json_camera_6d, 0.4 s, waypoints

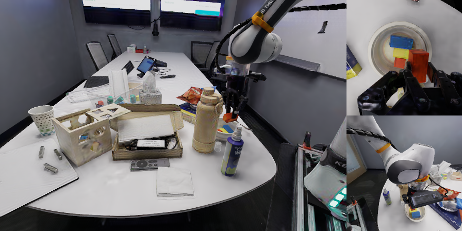R 250 -4 738, -1 93 36, 42 33 -85, 30. Camera 443, 5 -89 -45
{"arm": {"position": [0.250, -0.004, 0.738], "rotation": [0.909, -0.143, 0.391, 0.416, 0.335, -0.845], "gripper": 0.030}}

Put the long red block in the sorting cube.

{"arm": {"position": [0.213, -0.160, 0.680], "rotation": [0.939, -0.099, 0.328, 0.342, 0.364, -0.867], "gripper": 0.000}}
